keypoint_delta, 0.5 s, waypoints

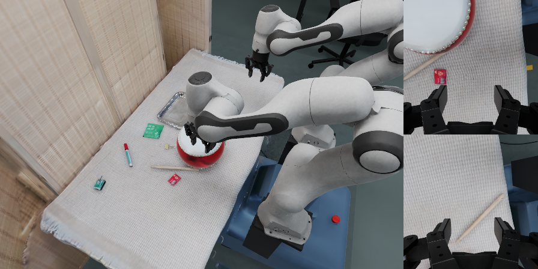R 271 805 1005, 1 100 -1, 81 -1 -59, 52. L 0 806 587, 1 100 -1, 80 -1 -60, 56. Camera 1092, 0 78 62, 100 -1 0

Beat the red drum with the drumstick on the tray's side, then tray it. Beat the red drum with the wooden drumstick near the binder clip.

R501627447526500518472501486 L400614545460500483537499516
